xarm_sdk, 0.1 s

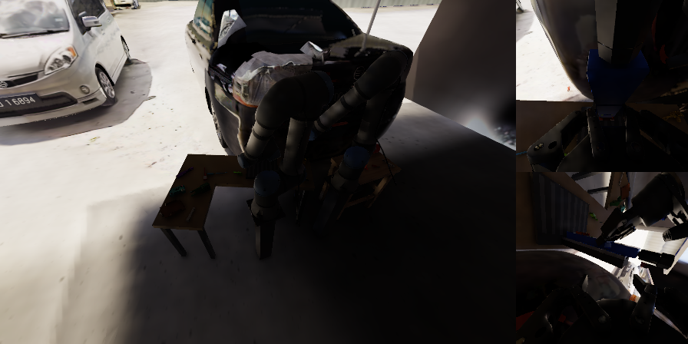R 447 0 798, 40 76 -52, 0 57 82, 88. L 427 101 716, 66 -27 -70, -37 -93 0, 45. Camera -509 482 1448, 66 -24 -71, -35 -94 0
right.set_servo_cartesian([446.7, -0.4, 798.0, 122.3, 13.1, 160.4])
right.set_gripper_position(849)
left.set_servo_cartesian([426.9, 100.6, 715.8, 179.8, -45.2, -21.6])
left.set_gripper_position(441)

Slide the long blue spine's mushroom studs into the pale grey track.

right.set_servo_cartesian([446.5, -0.5, 797.8, 122.4, 13.2, 160.4])
left.set_servo_cartesian([426.9, 100.6, 716.1, 179.8, -45.2, -21.6])
left.set_gripper_position(50)
